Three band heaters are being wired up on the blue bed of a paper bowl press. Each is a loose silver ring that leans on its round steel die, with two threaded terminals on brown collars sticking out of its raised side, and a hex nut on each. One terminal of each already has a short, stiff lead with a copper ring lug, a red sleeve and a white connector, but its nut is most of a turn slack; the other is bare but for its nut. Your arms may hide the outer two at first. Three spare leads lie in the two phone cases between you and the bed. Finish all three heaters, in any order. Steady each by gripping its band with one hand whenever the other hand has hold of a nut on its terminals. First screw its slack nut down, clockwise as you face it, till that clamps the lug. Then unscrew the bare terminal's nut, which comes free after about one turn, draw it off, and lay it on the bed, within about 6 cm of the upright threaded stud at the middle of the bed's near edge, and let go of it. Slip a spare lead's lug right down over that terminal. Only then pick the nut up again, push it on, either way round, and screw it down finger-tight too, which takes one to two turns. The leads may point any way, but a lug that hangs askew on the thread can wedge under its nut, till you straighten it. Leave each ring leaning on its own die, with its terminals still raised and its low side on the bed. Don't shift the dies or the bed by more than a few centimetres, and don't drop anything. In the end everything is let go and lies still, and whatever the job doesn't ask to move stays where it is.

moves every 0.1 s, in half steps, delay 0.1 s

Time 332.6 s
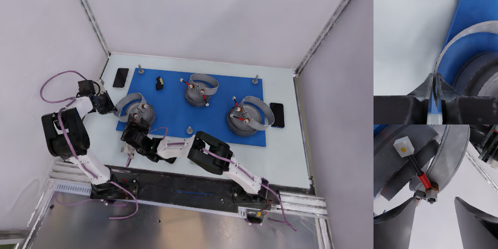C562 R442703366451539578428431490058 L410720389515582556593470520005

R498510498
R500510498
R500510500
R505510505500500496500
R507510509501500494500
R508510513501500494500
R505510509501500494500
R505510509501500494500
R505510509501500494500
R505510509501500494500
R505510509501500494500
R505508509501500494500
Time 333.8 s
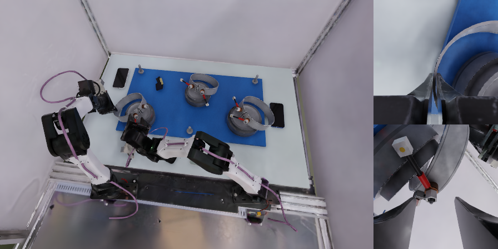C562 R442703366452539578428431489058 L410720389515582556593470520005

R505506507
R502502504
hold
hold
